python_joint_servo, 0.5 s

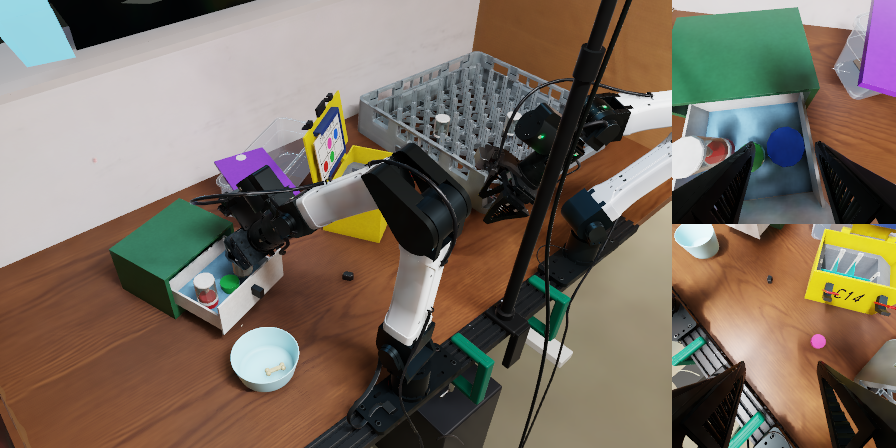R joints 64 41 40 -51 9 11, 127 -73 176, 43 46 -78, 73 -68 0, 69. L joints 10 86 46 -7 0 -2, 389 323 113, 67 14 -73, 19 -98 0, 59. Camera -356 698 881, 58 -48 -66, -63 -77 0
right.servo_j([1.111, 0.713, 0.698, -0.886, 0.166, 0.199])
right.gripper.move(0.069)
left.servo_j([0.172, 1.502, 0.798, -0.127, 0.001, -0.033])
left.gripper.move(0.059)

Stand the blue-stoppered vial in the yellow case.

right.gripper.move(0.070)
left.servo_j([0.170, 1.514, 0.792, -0.104, -0.006, -0.041])
left.gripper.move(0.020)
